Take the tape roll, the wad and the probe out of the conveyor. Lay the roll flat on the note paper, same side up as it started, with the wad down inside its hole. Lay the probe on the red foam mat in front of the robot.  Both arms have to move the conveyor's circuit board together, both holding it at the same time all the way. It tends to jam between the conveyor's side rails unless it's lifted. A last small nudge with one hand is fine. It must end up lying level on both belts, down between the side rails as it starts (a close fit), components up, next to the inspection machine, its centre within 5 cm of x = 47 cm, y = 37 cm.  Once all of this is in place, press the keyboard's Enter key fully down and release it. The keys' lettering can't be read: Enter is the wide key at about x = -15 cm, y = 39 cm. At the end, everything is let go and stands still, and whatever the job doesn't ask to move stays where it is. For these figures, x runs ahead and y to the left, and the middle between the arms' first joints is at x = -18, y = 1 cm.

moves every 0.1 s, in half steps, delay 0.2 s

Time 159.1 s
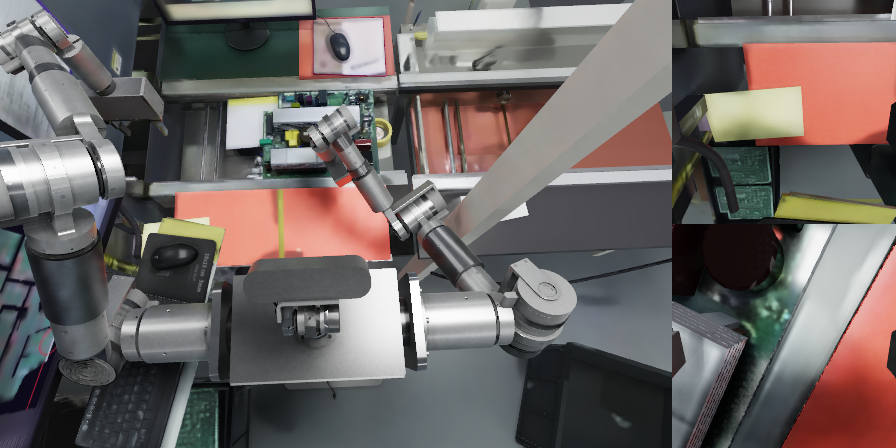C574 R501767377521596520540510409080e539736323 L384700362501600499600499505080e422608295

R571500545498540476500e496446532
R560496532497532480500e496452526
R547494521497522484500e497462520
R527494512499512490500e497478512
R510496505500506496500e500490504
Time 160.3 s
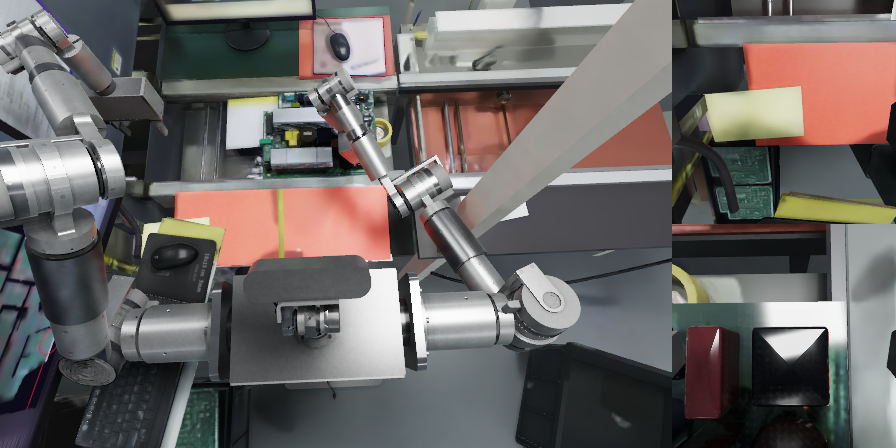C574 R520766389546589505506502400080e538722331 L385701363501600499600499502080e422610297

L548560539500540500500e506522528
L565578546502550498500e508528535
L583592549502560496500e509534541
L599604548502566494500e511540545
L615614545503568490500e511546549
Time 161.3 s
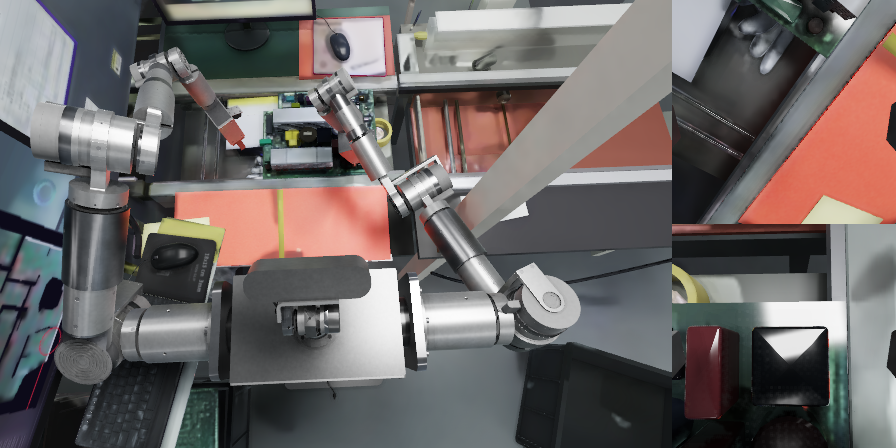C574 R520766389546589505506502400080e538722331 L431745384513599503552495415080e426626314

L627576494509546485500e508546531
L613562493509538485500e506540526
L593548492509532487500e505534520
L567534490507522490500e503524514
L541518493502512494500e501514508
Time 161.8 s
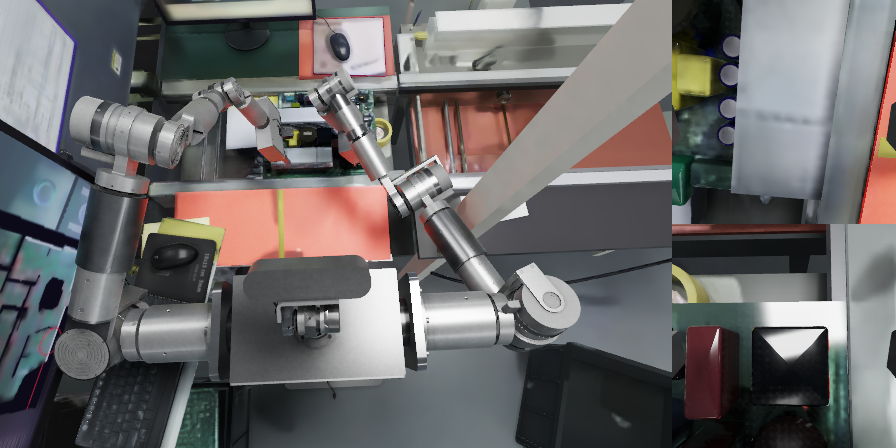C574 R520766389546589505506502400080e538722331 L462763384528596504511501401080e428636321

L516508497e502506504
hold
hold
hold
hold
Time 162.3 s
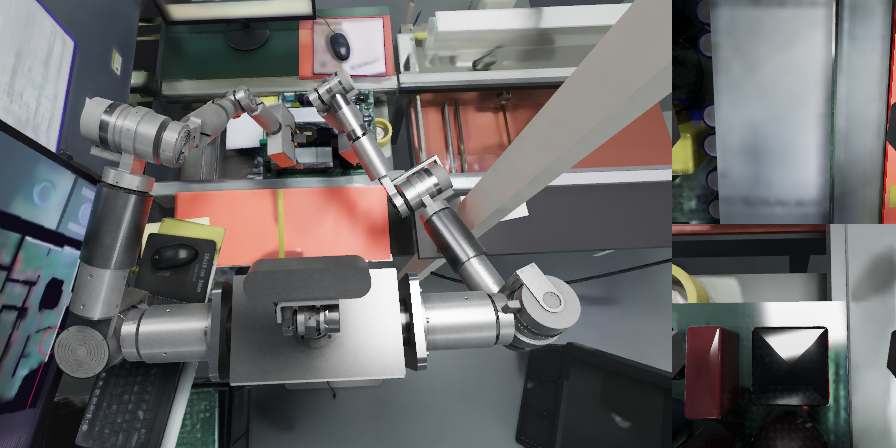C574 R520766389546589505506502400080e538722331 L467765383531595503506502400080e428639323

R498508500500500502474 L500508500
R496514498500500502474 L500516502
R498516498500500500490 L500520502500500498500
R498516498 L502518502e473510518
R498514498 L500516500e471508518
R498512496 L502512502
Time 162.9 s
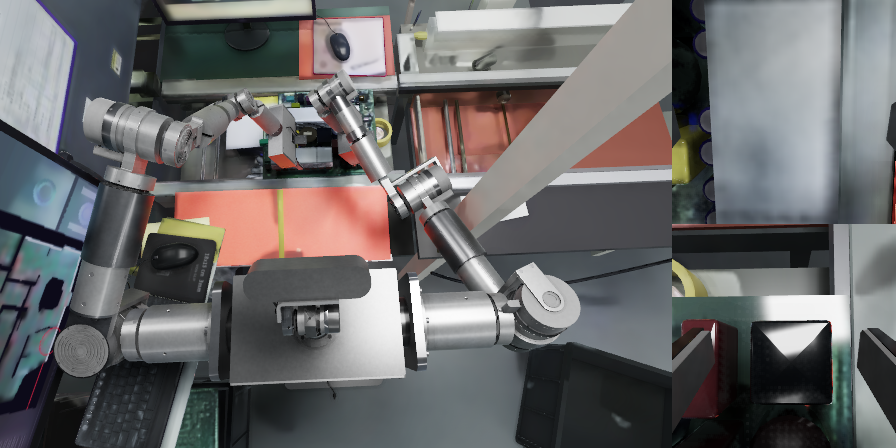C574 R519769389545589505506503400056e538723330 L468769384531595504505502400080e427641325

R498512498 L502512502
R500512498 L500512502500500498500
R500510498 L500512500e481508511
R498508498 L500510500
R498506498 L500506500
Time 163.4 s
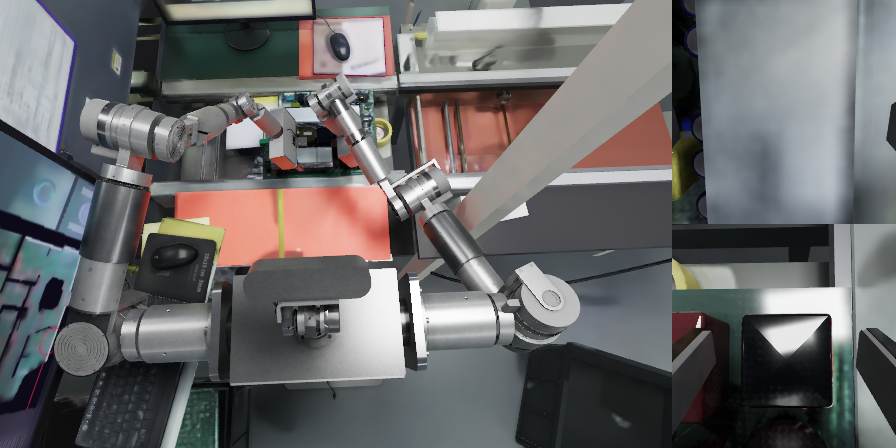C574 R519772388545589505506503400056e538724330 L468771384532595504505502400080e424643327

R500506498 L500506502
R500506500 L500508502
R500506500500500502500 L500508500
R500506498 L500506500500500498500e483504509
R500506500 L500506500e481504509
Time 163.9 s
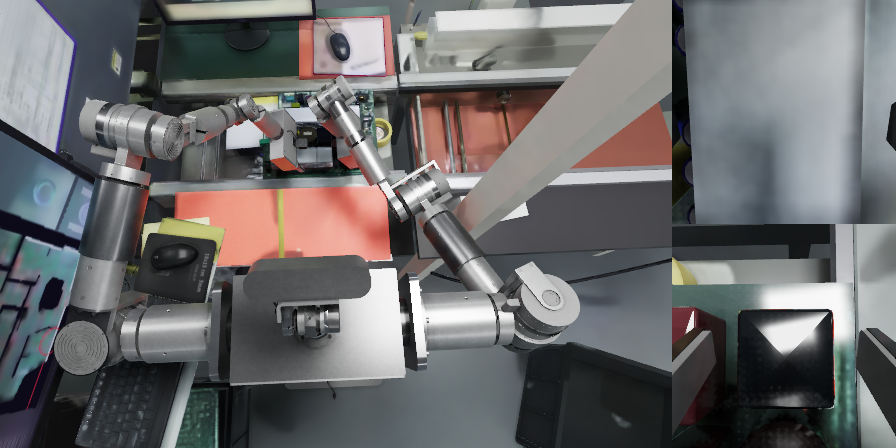C574 R519773388545589505506503400056e538725329 L468773384533594504505502400080e421644329

R500506500 L500504500
R500504498 L500504500
R500504498 L500506500
R498506500 L500506500
R500504500 L500504502
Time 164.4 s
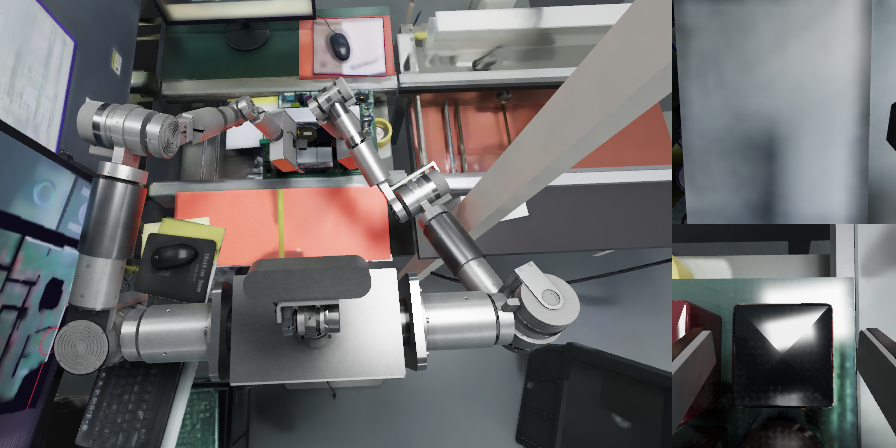C574 R518775388545589505506503400056e538726329 L468775384533594504506502400080e420645330

R500504498 L500504502
R500504500 L500506500
R500504500 L500506500
R500504500 L500504500
hold
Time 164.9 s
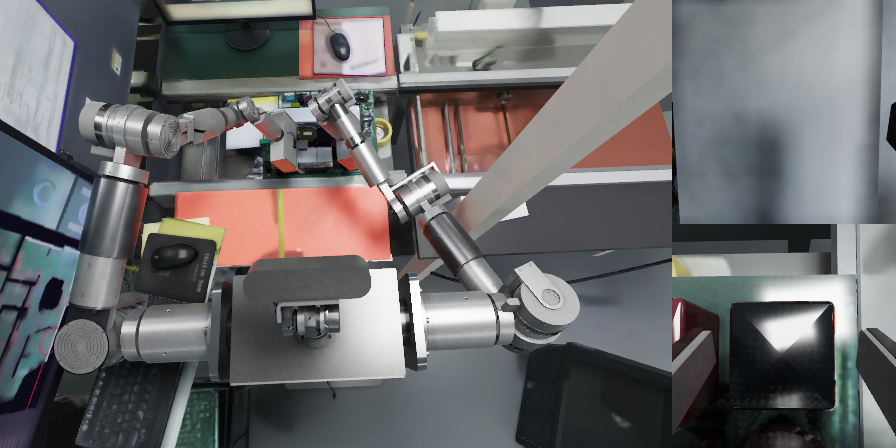C574 R518775388545589505506503400056e538726329 L468776385534594504506502400080e420646330

hold
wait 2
R500520502e500506496
R502556502e503516492
R502566500e503518490
R502536496e500510494
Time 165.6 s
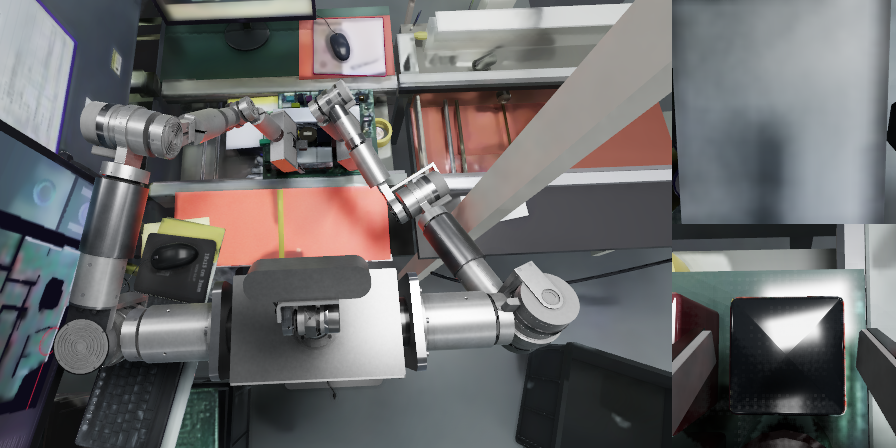C574 R518781388544589506506503400056e538727328 L468776385534594504506502400080e420646330

R502508498
R498518494
R498510494
R495520488e500508494
R498510494
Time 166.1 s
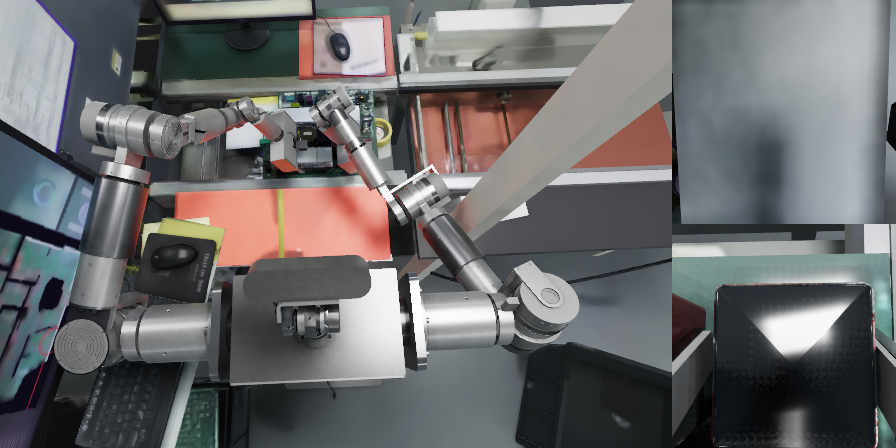C574 R519784389545589506506503400055e538728327 L468776385534594504506502400080e420646330

R493520488e498508494
R496508494
R491520487e498506494
R496510494
R498504496
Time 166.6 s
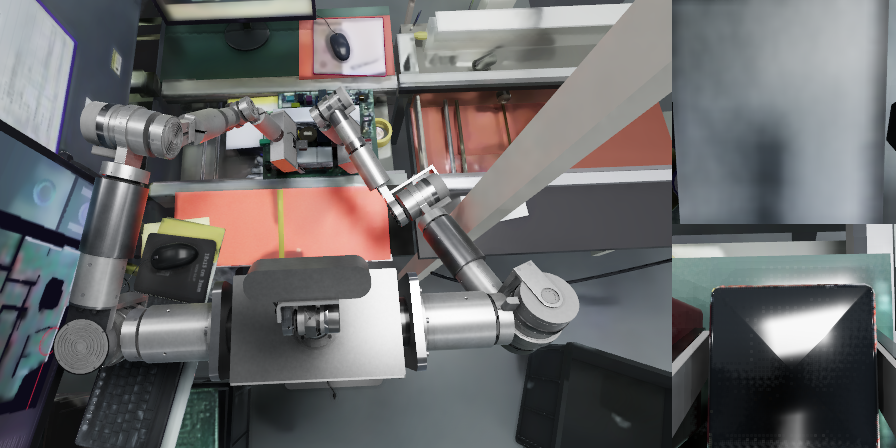C574 R519784389545589506506503400055e538728327 L468776385534594504506502400080e420646330

R498504496
R500504498
R498504498
R498504496
R500504498
R500504498
R498504496
R498504498
R500504498
R500504496500500502460 L500500500500500498460
R498504498500500502460 L500500500500500498460
R498504498500502500460 L500500500500500500460
R493510492498502502460 L500500500500500500460
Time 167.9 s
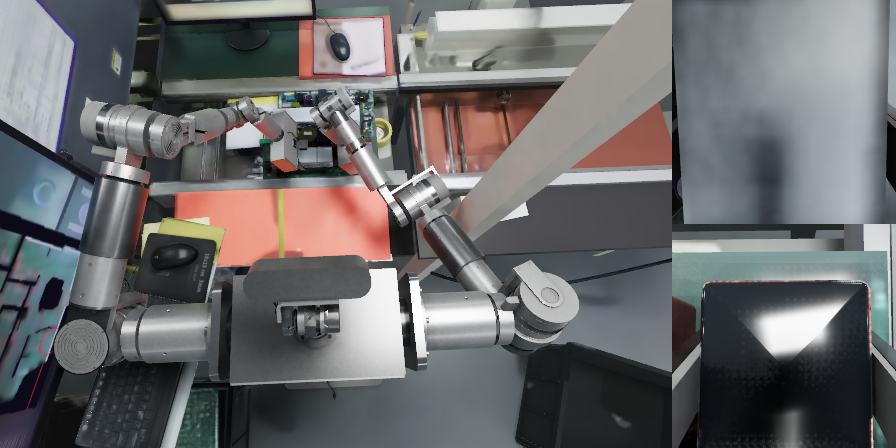C574 R519784388545589506507503400050e538729327 L469776385534594504505502400056e420646330

R498502498500502500460 L500502500500500500460
L500500500500500500460
L500500500
hold
hold
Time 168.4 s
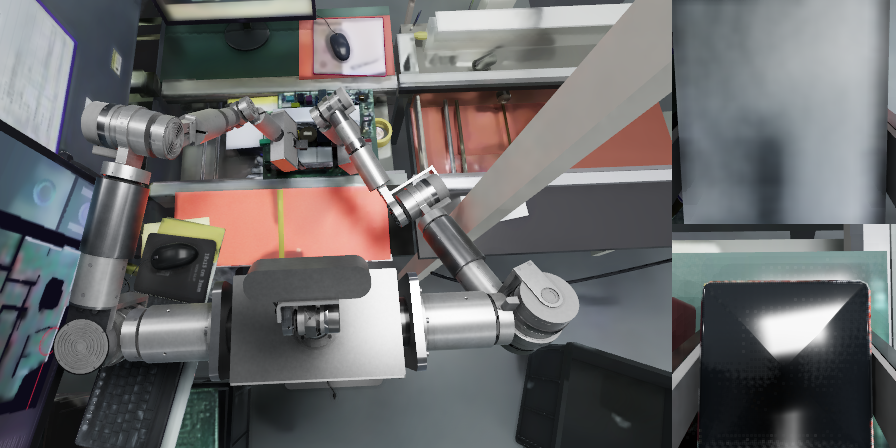C574 R519784388545589505507503400050e538728327 L469776385534594504505502400056e421646330

hold
R498500498 L498498502
R500498500 L498496500500500504490
R500496500 L500496500
R498496498 L500496500500500504490
R500494500 L500494500500500504490
R500494500 L500492500500500504490
R500492500 L500492500500500506490
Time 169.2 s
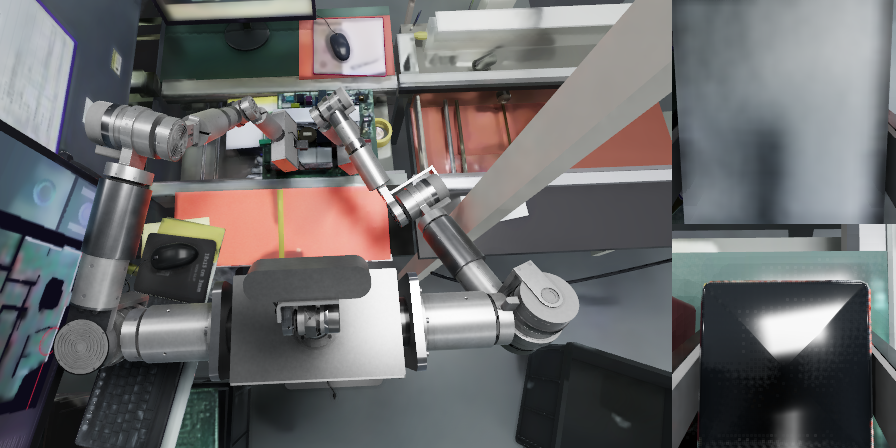C574 R519784388545589505507502400049e538728327 L468776384531595503507501400056e423646329

R500490502 L502490502500500506490e504496496
R498490502 L498490502499502508490e500494498
R494488502500500502490 L494488502501504508490
R484488501499500508490 L486490501501504514490
R474488500499500510490 L476492500501502520490
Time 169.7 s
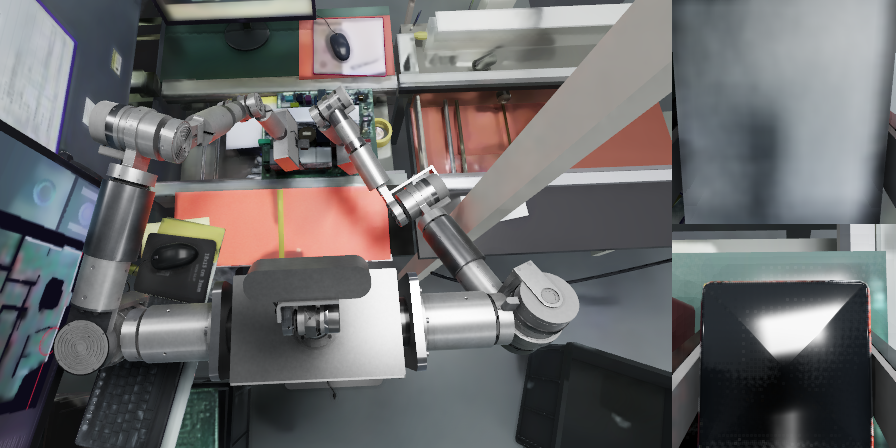C574 R518783387544590504506502400049e538728327 L467774384526597502508500400055e426645327

R472488500501500512490 L474492502501502522490
R470492502501502512490 L474494500499500518490e512500495
R472496502501502512490 L474498500499500514490e498498502
R470496500501502512490 L472498500499500512490
R470496500501500512490 L472498500499500512490
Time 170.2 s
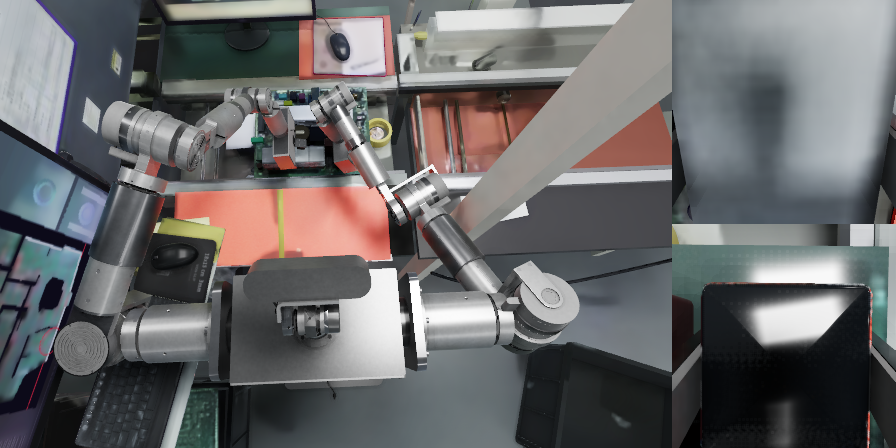C574 R511781387535594503507501400049e537726328 L461772384509600502505501400055e432645324

R476496500499500510490e505496508 L478500501499500510490
R476496500499502510490e505494508 L476500500501500510490
R476494504501502510490 L474498498499498510490e488496505
R470496502501502512490 L472498498499498510490e484496507
R470496500501500512490 L472498500499500508490
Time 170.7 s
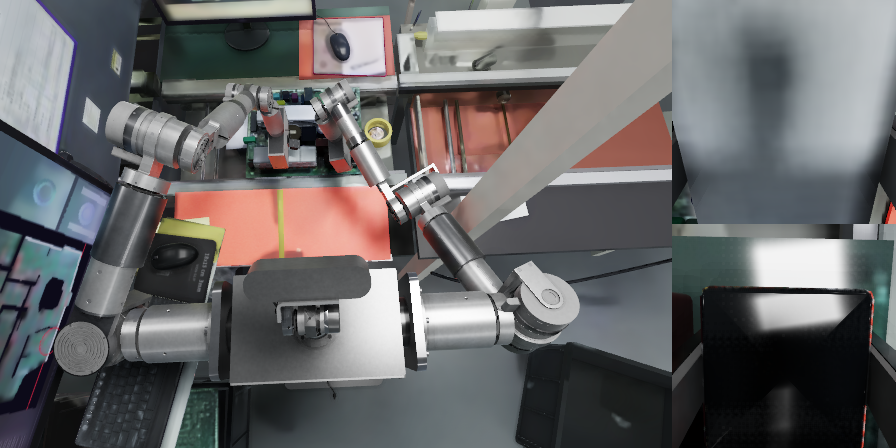C574 R504781387525597502507501400049e537726328 L453772384498600501506501400055e433645324

R476496500499500510490 L476498500499500508490
R474496500499500510490 L476500500499500508490
R472496500501502510490 L474500498499498508490
R470496500501502510490 L470500498499498510490e488498505
R470498500499500512490 L470498500499498510490e486498507
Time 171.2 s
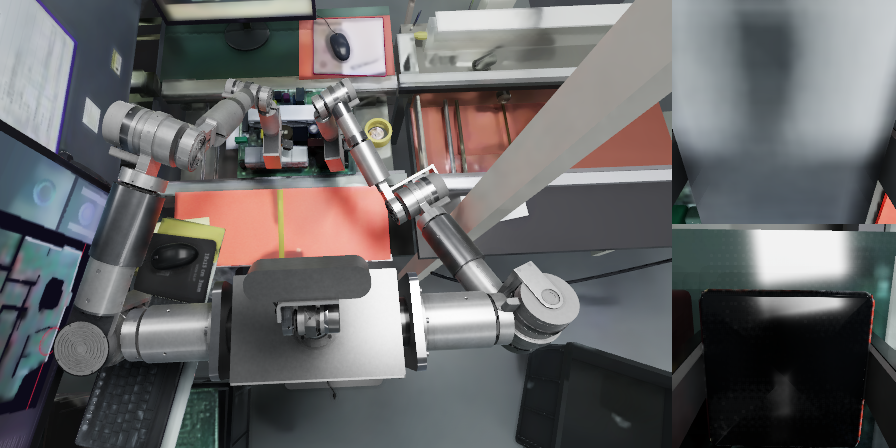C574 R498781387516599502507501400049e536725328 L447772384491600501505501400055e432645325

R476496500499500510490 L478498501500500506490
R476496500501500510490 L476500498499500508490
R472496500501500510490 L472500498499498508490
R468498500499500512490e506496506 L470500500499498508490e488500505
R470496502499500512490e505496508 L472498500499498510490e486500507
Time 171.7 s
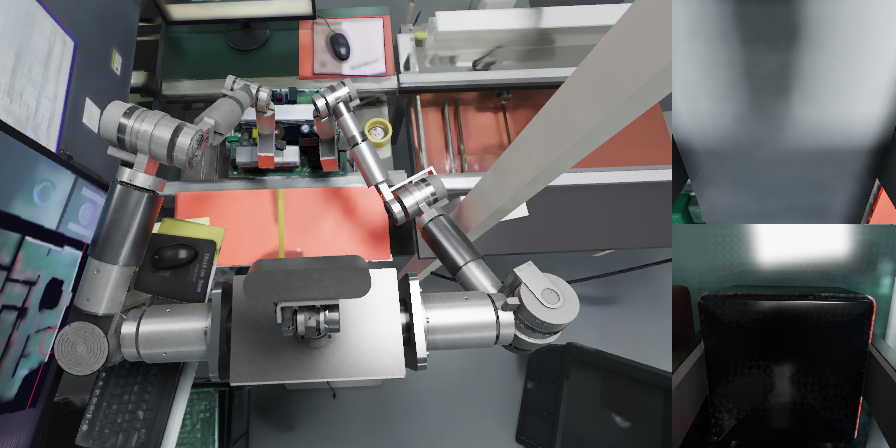C574 R491781386507600502507502400049e536725327 L440772384483599501505501400055e431645325

R480496503499502508490 L478500499500498506490
R476496500501502508490 L478500499500500506490
R470496500501500510490 L472498498499498508490
R468496500499500512490 L470500498499498508490
R470496500499500512490 L472500498499498508490
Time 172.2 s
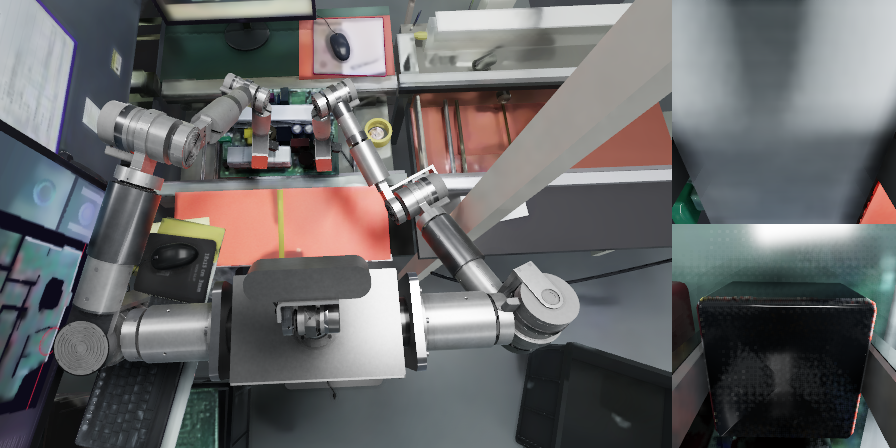C574 R483781386497600501507502400049e536725328 L432772383476597500505501400055e429645326

R476496500499500510490 L476500498499498508490
R476496500499502510490 L476500498502498506490e484500507
R472496500499502510490 L474498500502500506490e479498509
R470496498499500510490 L472498498498500506490
R470496500501500512490 L472500498497500508490
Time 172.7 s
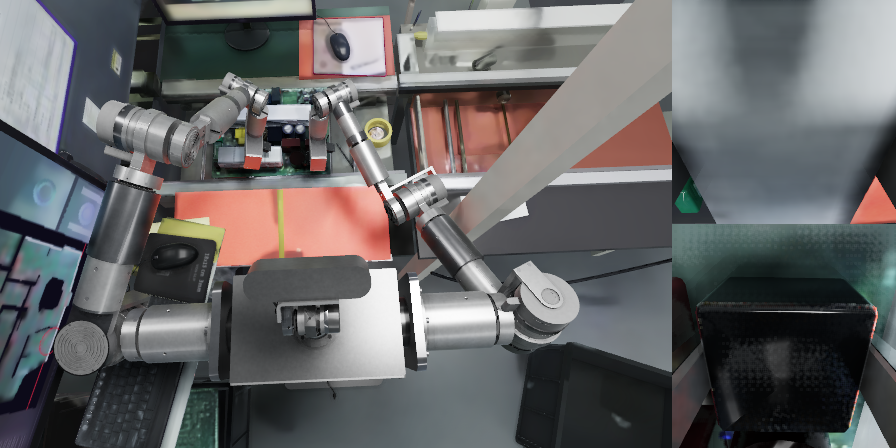C574 R476780386488599500506501400049e536725327 L425772383470595500506502400055e428646327

R476496502501500510490 L476500500500500506490
R476496500499500510490 L476500498500498506490
R472496500499500510490 L474498498501498508490
R470496500501500512490 L472498498501498508490
R470496500501500512490 L470500498499498508490e483500509
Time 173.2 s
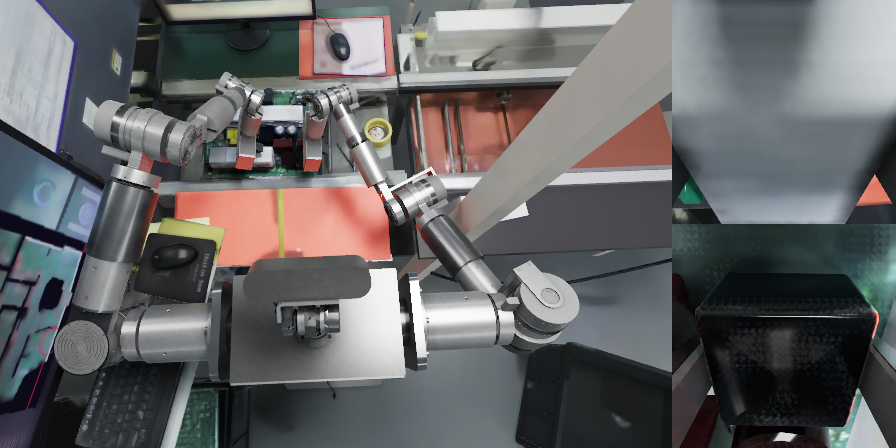C574 R469780385479598500506501400049e536726327 L419772383464593499505501400055e427646327

R474496498499500510490 L476500498e479502511
R476496500499500508490 L478500497500500504490
R472496500499500510490 L472498498500498506490
R470494500499500512490 L472500498499498508490
R470494500501500512490 L470500498499500508490
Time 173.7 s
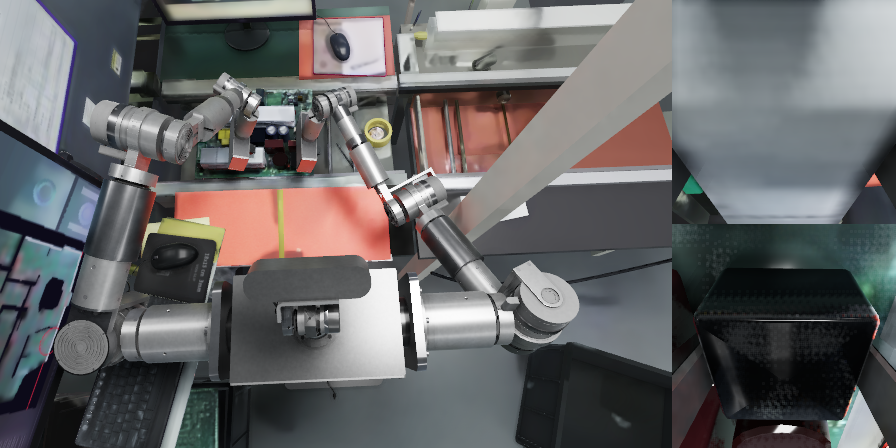C574 R462780385469595499506501400049e536726326 L411771382458591499505501400055e425646328

R474496500501498510490 L474500498e486500505
R474494498499498510490 L474500496500498506490e484500507
R472494498499498512490 L474500496
R470494500501498512490 L472500498500498506490
R470496500501498512490 L472498498499498508490
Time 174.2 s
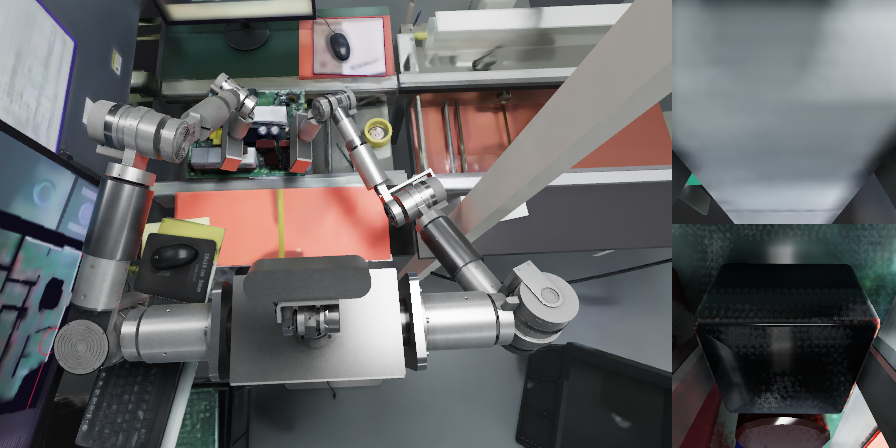C574 R455780385460591499505501400049e536727326 L404771382453588499505501400055e424647329

R474496500501500510490 L476500498
R476496498499500510490 L476500498500500504490
R472496498499500514490 L474498496502498506490
R470494500499500514490 L472500496502498506490
R468496498499500514490 L470500498500498506490e482500507
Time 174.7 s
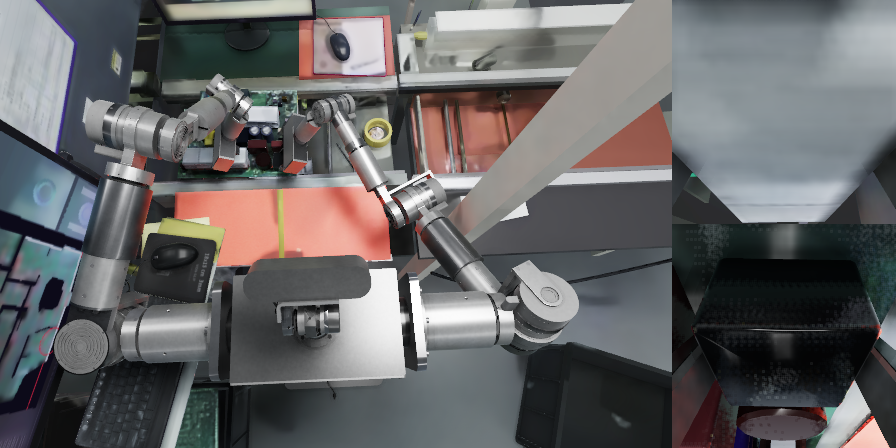C574 R448780384451587498506501400049e536728325 L398771382449586498505501400055e422647330

R474494500501500510490 L476498498e482500507
R476496500501498510490 L478500497500500504490
R474496500501498514490 L474500496
R474494498499498514490 L474500498500498504490
R476494498499498512490 L476500496
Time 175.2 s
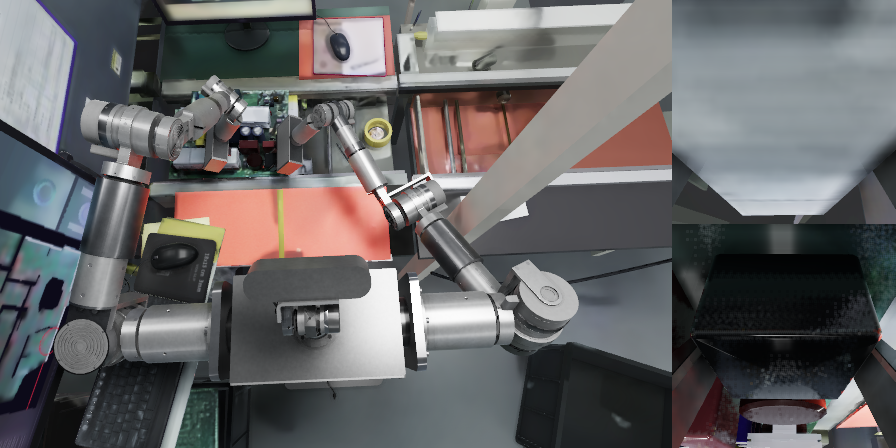C574 R442780384442582498506501400049e536729325 L391771381445584498505502400055e421648330

R478494501501498510490 L480498499500500504490
R480494501501500510490 L482498499
R484500499501500508490 L486504499
R486504499501498508490 L488508497
R488504499501498508490 L488508497
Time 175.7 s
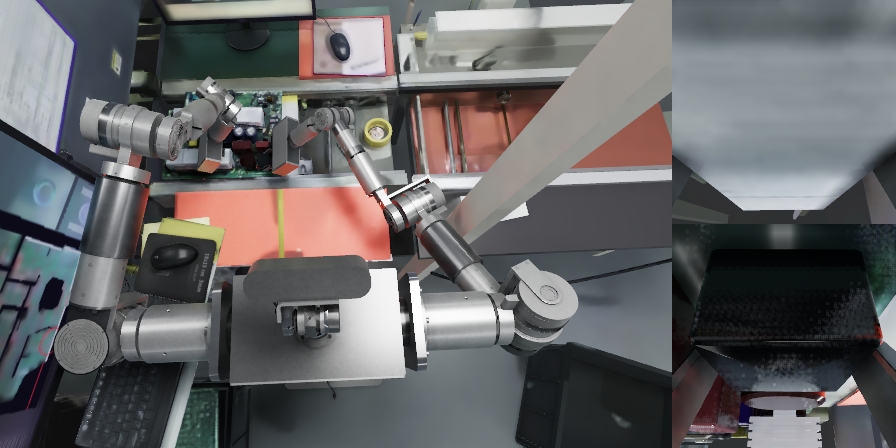C574 R436780383434575497505501400049e536730324 L386772381443582498505501400055e421648331

R488502499501498508490 L488506499
R490500501 L492504499
R496502502 L496502500502498498490e488498503
R498504502 L500504500e482496505
R498504502 L500506500500500496490
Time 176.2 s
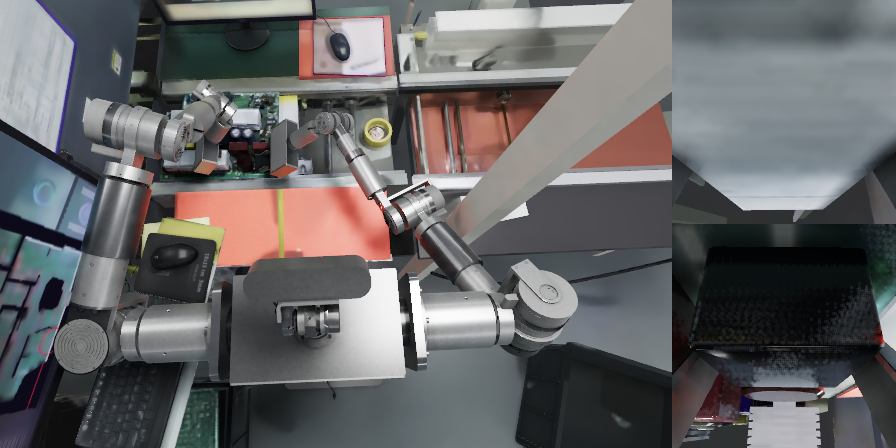C574 R434781383431573497506502400049e536731323 L384773380444583498506501400055e421649331

R500506502 L500506500
R500506502 L500504500500500498490
R500506500 L500504500
L500502500500500498490
L500500498e492496501
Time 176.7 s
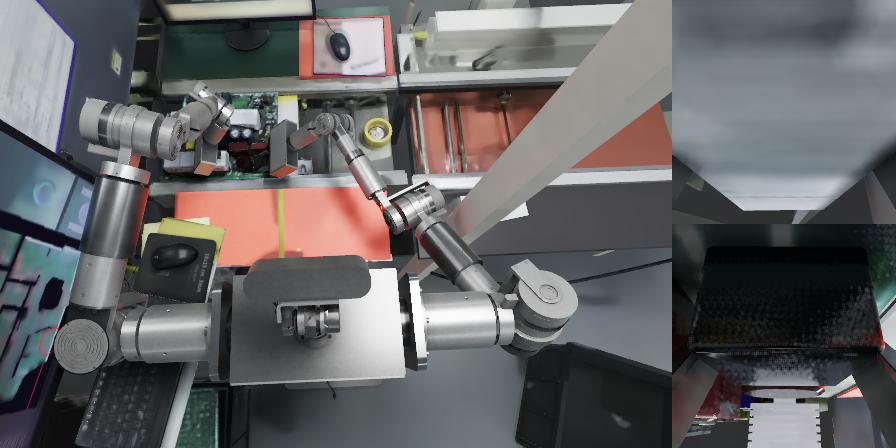C574 R433781383431572497506501400049e536731323 L383775380446584498506501400055e420649331

R500502498e508504504 L500498496e490496503
R500502496e508504504 L502500496
R502504498 L502500496498500502490
R500502496500500498490 L500498494
L500500494e494498502
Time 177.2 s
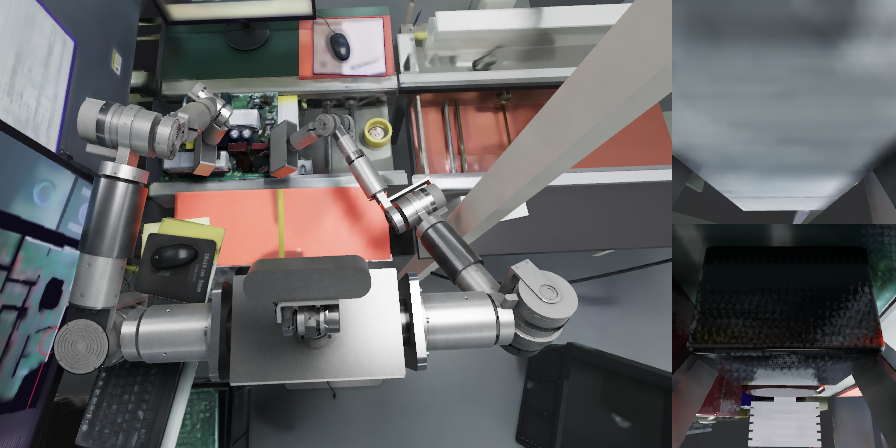C574 R433781383431572497506502400049e537732323 L383775380445584498506502400055e420648331

R500500496500500498490 L502500496e490498503
R500500496500500496490 L502500494500500502490
R500502496 L502500494
L502500494
R500500498 L500500494
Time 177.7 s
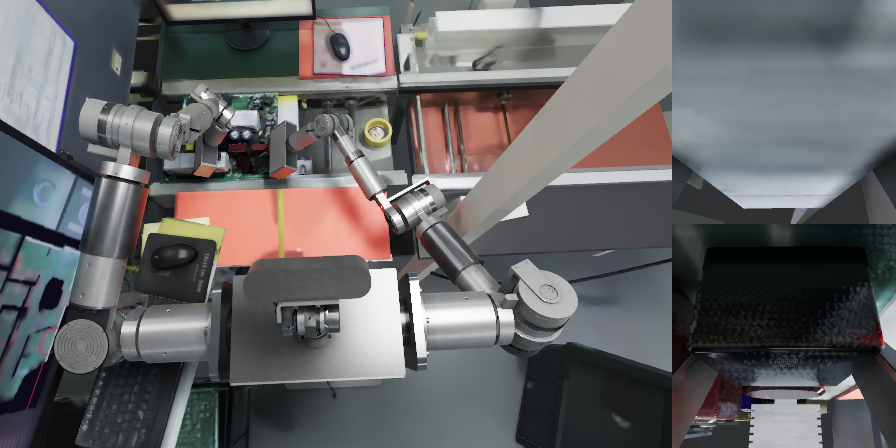C574 R433781382432573497506502400049e537732323 L383775379444583498506502400055e420649331

hold
hold
hold
hold
R500502500502500498514 L502500498498500500525
R500502500502500498508 L502500498498500500525
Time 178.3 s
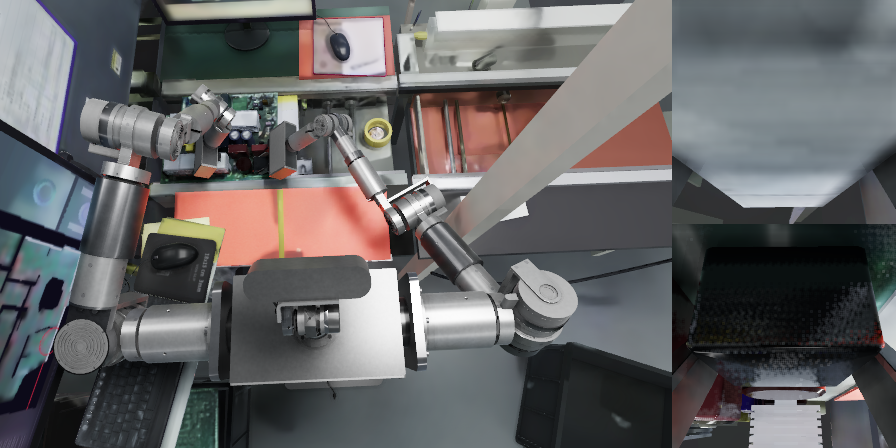C574 R434782382432574498506502400051e537733323 L383775378444583498506502400059e421648331

L500500500500500500516
hold
hold
hold
hold
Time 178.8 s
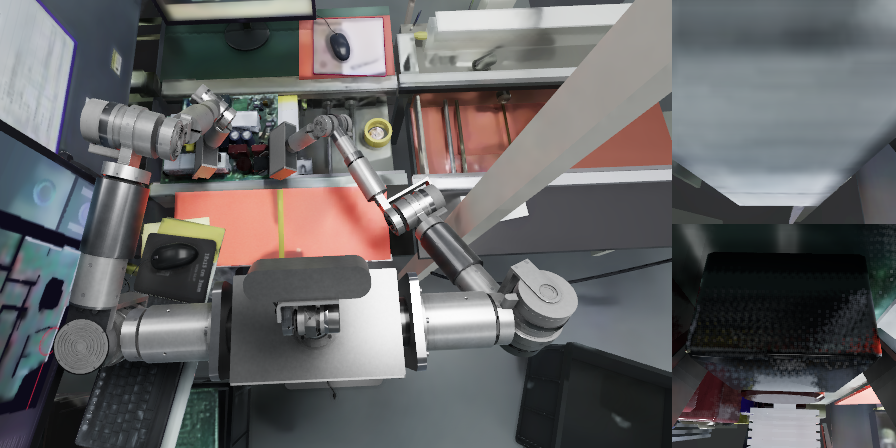C574 R434781382433574498506503400058e537732323 L384775378444583497506501400080e422648330

R504488500 L504490500500500504500
R506476500500500498500 L506478500499500508500
R508472503500500496500 L508474503499502510500
R508472504500500494500 L508472504499502510500
R508472504 L510474505499500508500e504496498
R504480502 L506482504e494496502
R508482503500500496500 L510486503502500504500
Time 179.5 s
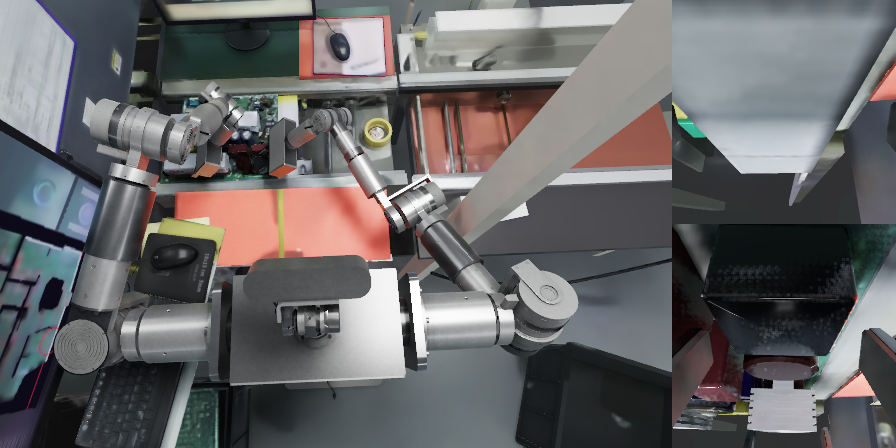C574 R435776381435576497506502400058e537731324 L385769378437578497506501400080e425648329

R512478503500500494500 L512482501
R514472503502500494500 L514480503500500504500e498496500
R514474503500500494500 L514478503500500506500e496496502
R514474505500500494500 L516480503
R514474503502500494500 L514480501500500504500
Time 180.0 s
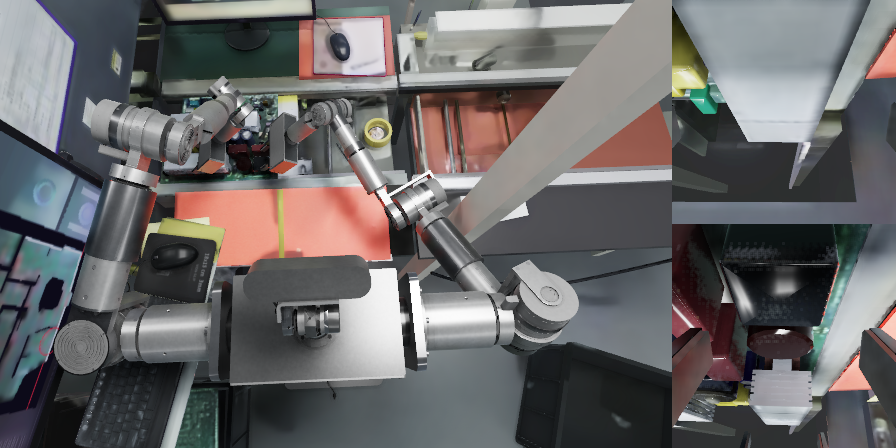C574 R438769381439579497506502400058e537729326 L388763378434575497506501400080e426647328

R514476503502500494500 L512482501
R508488503e509494513 L508490503
R502496504e509496509 L502496502
R504502504
hold
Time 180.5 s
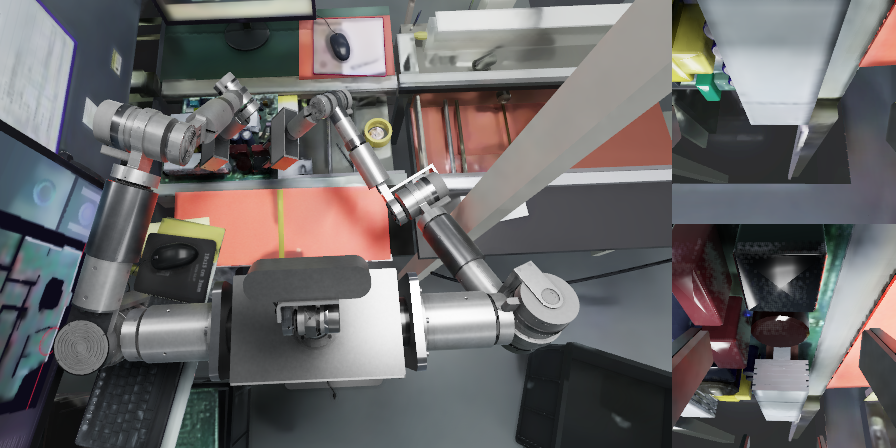C574 R440766382442581498507502400058e537727328 L390761378433574497506501400080e427646327

hold
Re500500500
R502502502502498500500e500502500
R506504504506494498500e500502498
R508504506510490499500e500502498
R507504508514486499500e500504498
R511508511516482497500e500504496
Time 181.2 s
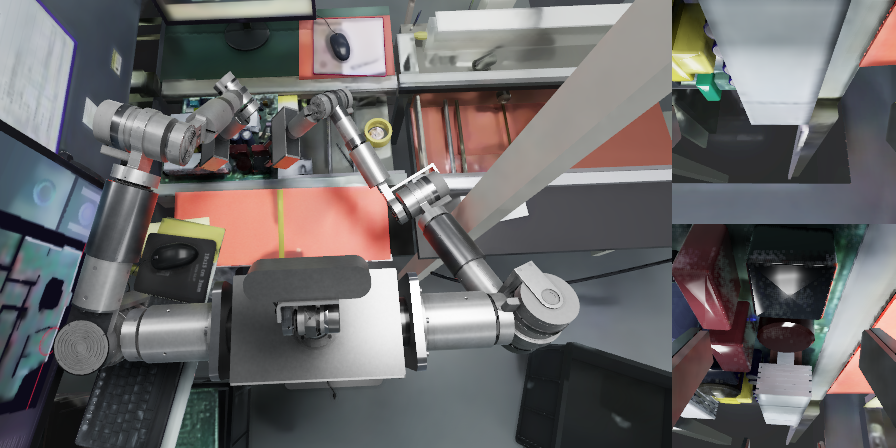C574 R442766383443582500512508401058e538727328 L390760378433574497506501400080e427646327

R515510511518480495500e498504496
R515510513520478495500e500506494
R517510513522476495500e500508494
R521512515522474493500e500508494
R523514517524472494500e500508494
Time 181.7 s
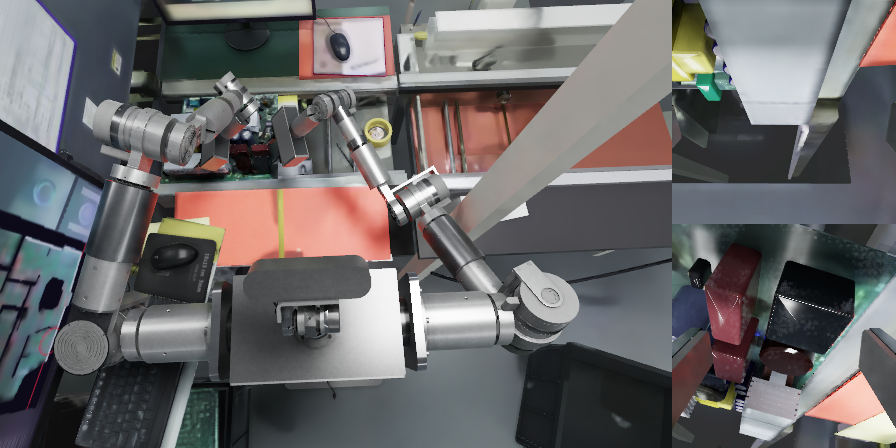C574 R446769387447584504533526409058e538728327 L390760378433574497506501400080e427646327

R525514518525470492500e500508494
R529516518525468492500e498508494
R531514520527466490500e501510492
R533516520525468490500e501510492
R535518520525466488500e501510492
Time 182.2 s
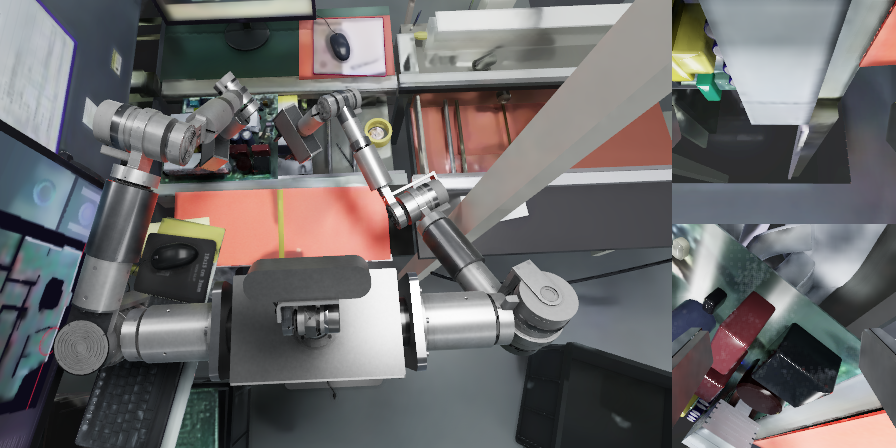C574 R454773392453588510561541432058e538730325 L390760378433574497506501400080e427646327

R537520520525464486500e501510492
R539518520525464486500e501510492
R543520521523462485500e501512490
R545522519521462483500e501510492
R545520517521464483500e501510492
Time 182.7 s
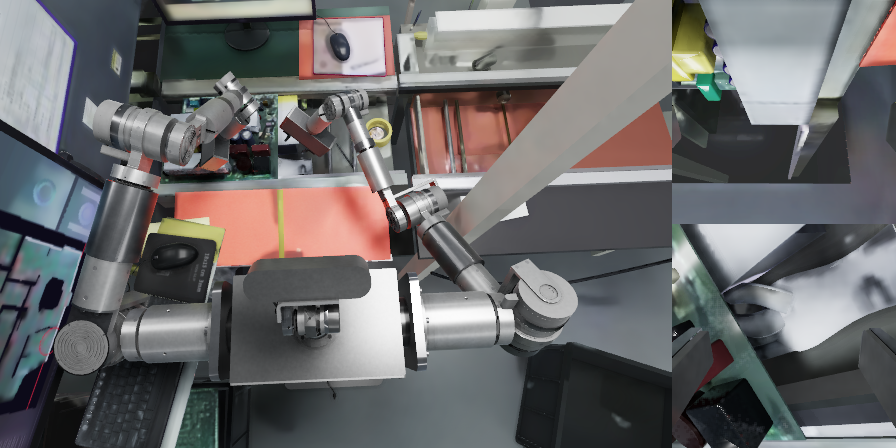C574 R465778398461591515585542469058e538732324 L390760378433574497506501400080e427646327

R545520517519464483500e501512490
R547522515517464483500e501510492
R547520515515466483500e501510492
R545520513513466483500e501508492
R545520511513466483500e501508492
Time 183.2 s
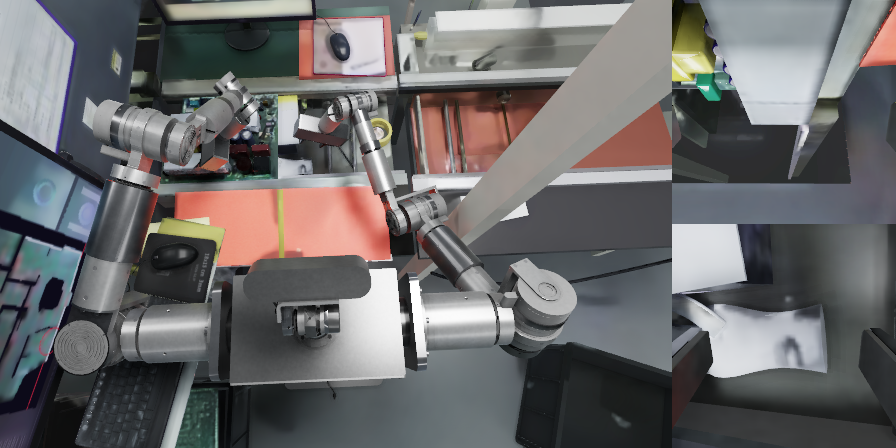C574 R477783403471594519596528507058e538734322 L390760378433574497506501400080e427646327

R544520509511468485500e501510492
R546520507509470485500e501508492
R544518507507472484500e500506494
R540518505507474484500e500506496
R536516502505478486500e500506494
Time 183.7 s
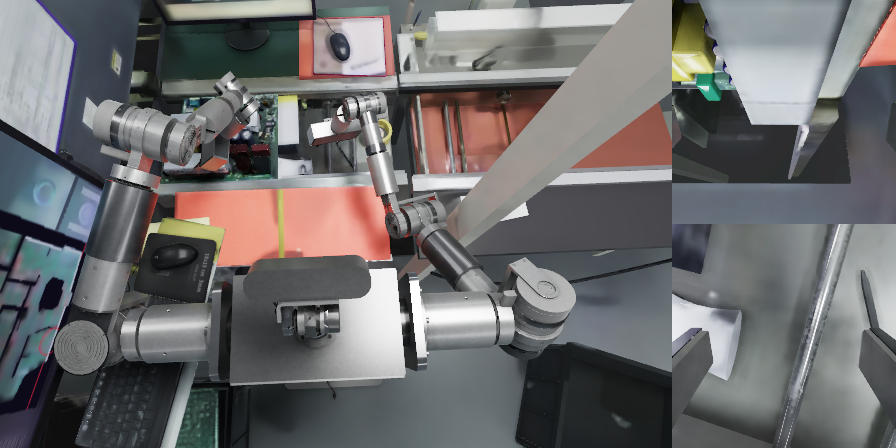C574 R489787405480596521592511537058e538736320 L390760378433574497506501400080e427646327

R532514502503480488500e500504496
R528512502503482490500e500504496
R524510502503484492500e500504496
R520510499500488494500e500504498
R514506499500492496500e500502498
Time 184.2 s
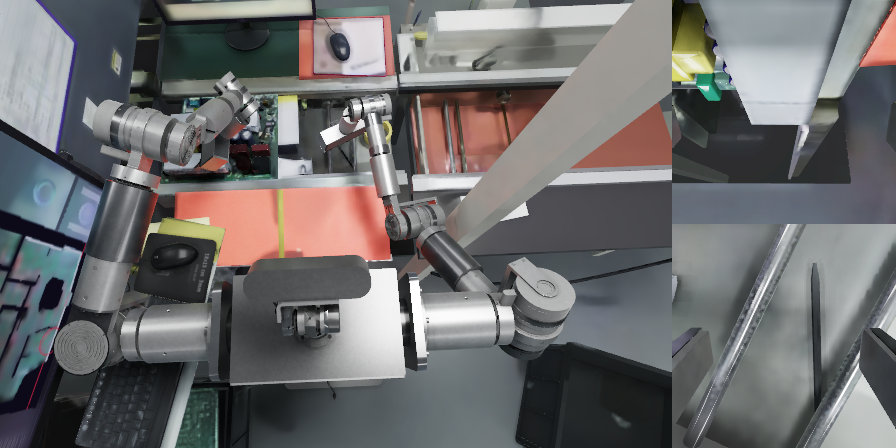C574 R497790406486597521586501552058e538737319 L390760378433574497506501400080e427646327

R508504501500494496500e500502498
R504502500e500500500
hold
hold
hold
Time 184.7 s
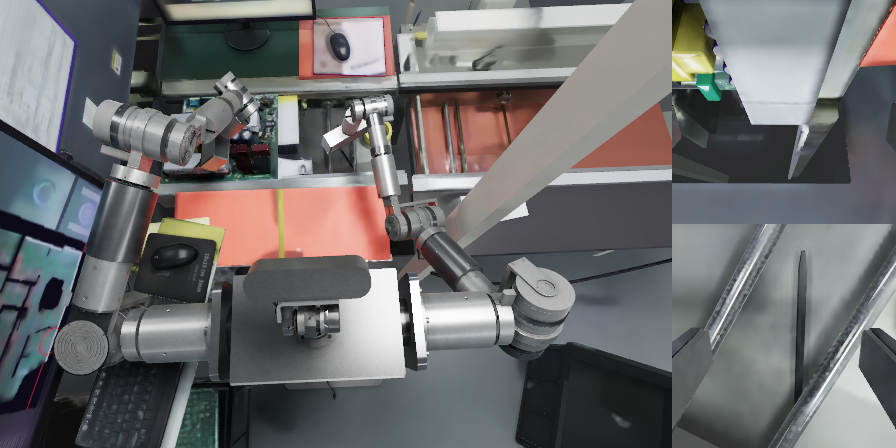C574 R499791406488597520583499555058e538737319 L390760378433574497506501400080e427646327

hold
R500500500500500500469
R500500500500500500468
R500500500500500500487
hold
hold
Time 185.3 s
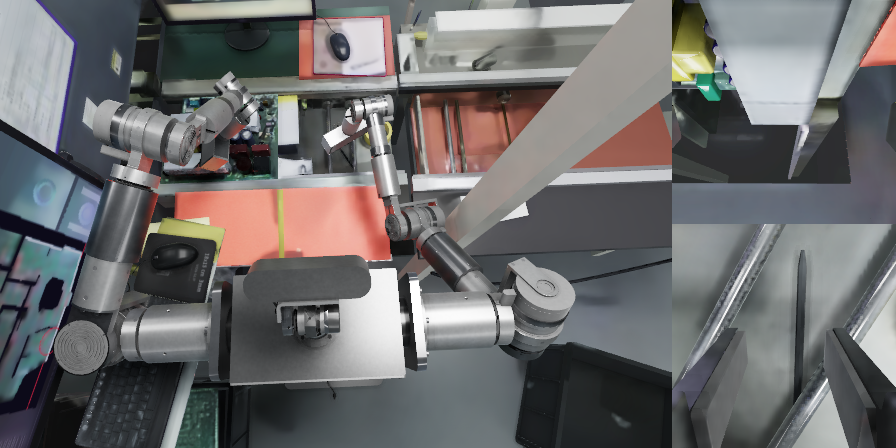C574 R499791406488597520583499555029e538737319 L390760378433574497506501400080e427646327

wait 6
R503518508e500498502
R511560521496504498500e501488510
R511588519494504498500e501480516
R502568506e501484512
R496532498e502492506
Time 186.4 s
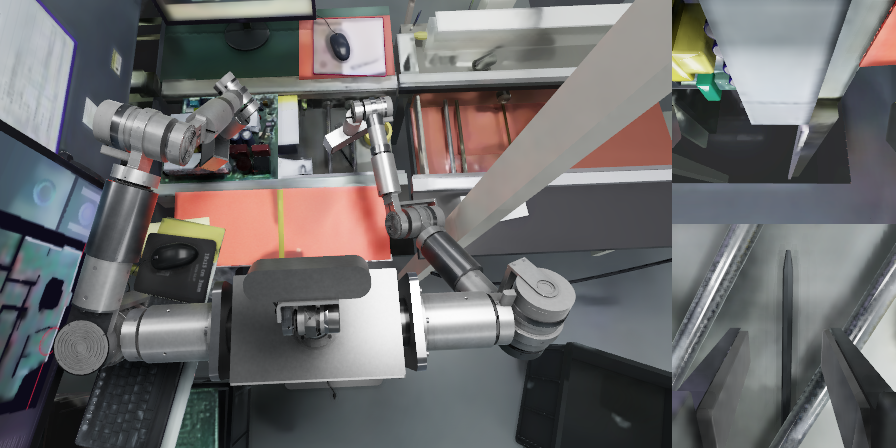C574 R501802410490598520584498554028e538736320 L390760378433574497506501400080e427646327

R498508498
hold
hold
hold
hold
